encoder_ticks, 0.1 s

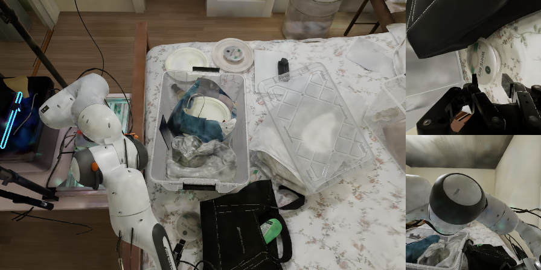R joints -47 67 -35 -66 59 75 116, 354 -480 96, 27 73 -62, -25 -57 -78, 43. Camera 442 -548 1196, 1 45 -89, 100 -4 0
1512,2808,1654,1296,2721,2899,3362,43

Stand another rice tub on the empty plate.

1491,2838,1669,1336,2727,2884,3348,42
